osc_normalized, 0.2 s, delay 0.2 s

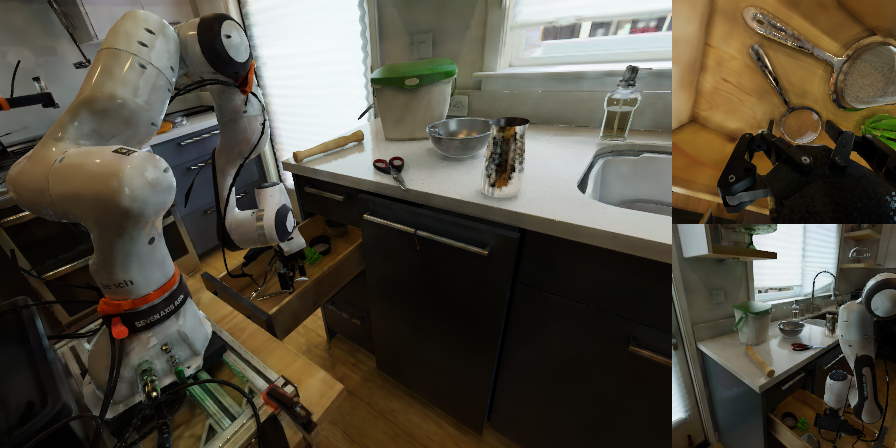R 375 106 -300, 2 -5 -100, 89 45 0, 89. Camera -81 -571 368, 60 62 -50, 66 -74 -13

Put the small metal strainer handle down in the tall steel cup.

[0.000, 0.000, 0.000, 0.011, 0.012, 0.215, -1.00]
